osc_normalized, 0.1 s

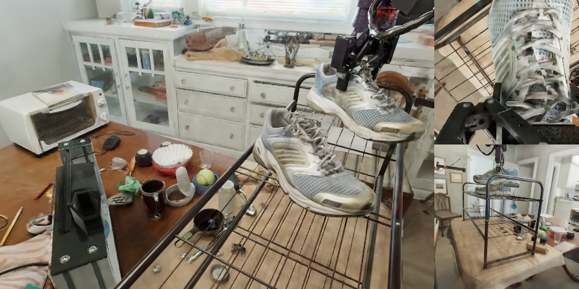R 432 -76 453, 0 0 -100, 56 83 0, 75. Camera 394 541 637, 44 -73 -52, -85 -52 1

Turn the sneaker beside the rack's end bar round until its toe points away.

[-0.010, -0.005, 0.096, 0.000, 0.000, 0.000, 0.19]
